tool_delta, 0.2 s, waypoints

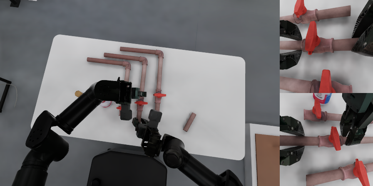R -5 934 49, -23 86 45, 93 33 -15, 25. L 8 939 191, 36 92 15, -93 34 10, 26. Camera 964, 0 98 21, 100 0 0

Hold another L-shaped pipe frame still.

R499503509503516496475 L501500500500500500474
